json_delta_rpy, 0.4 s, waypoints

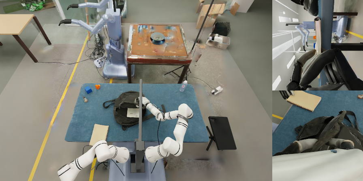R 434 1 234, -17 70 -70, 95 30 7, 16, tips 8 105 107, -4 127 138, -16 83 83, -30 82 72, -46 85 63. L 147 376 6, 99 -12 0, 0 0 -100, 7, tips 15 95 114, 38 111 137, 36 81 84, 45 81 67, 59 83 57. Camera -191 20 1399, 57 -2 -82, -2 -100 0

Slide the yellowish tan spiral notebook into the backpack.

{"right": {"position": {"x": -0.2, "y": 0.0, "z": 0.0}, "grip": 0.00, "thumb": {"thumb_x": 0.0, "thumb_y": 0.0, "thumb_z": 0.1}}, "left": {"position": {"x": 0.5, "y": -0.6, "z": 18.2}, "rotation": {"roll": -0.1, "pitch": -0.1, "yaw": 0.0}, "grip": 0.00}}
